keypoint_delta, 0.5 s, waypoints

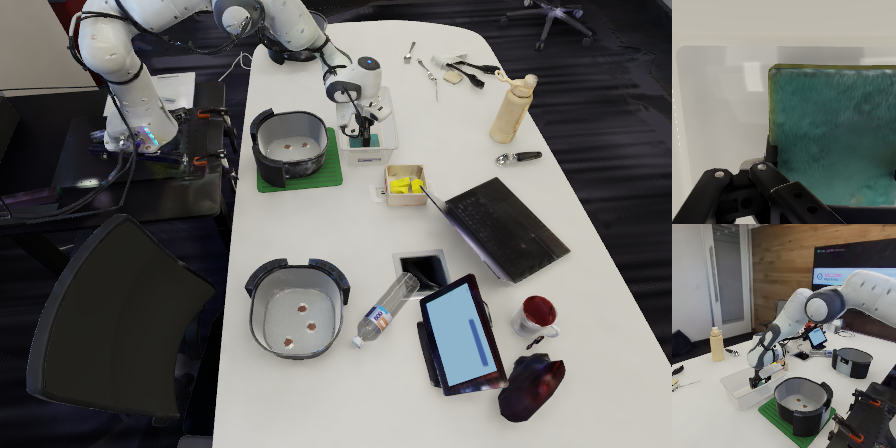R 99 1108 1091, 0 100 0, -4 0 100, 71. Camera 1120, 0 83 55, 100 0 0

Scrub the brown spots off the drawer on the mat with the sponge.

R498390500498500539501500460
